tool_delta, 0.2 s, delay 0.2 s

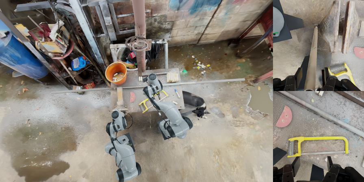R 80 1528 479, 1 100 0, 86 -1 51, 60. L -205 1557 158, 12 99 2, -11 -1 99, 49. Camera 1889, -5 96 28, 100 6 0

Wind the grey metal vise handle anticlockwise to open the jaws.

R500500500 L504499496500498500451
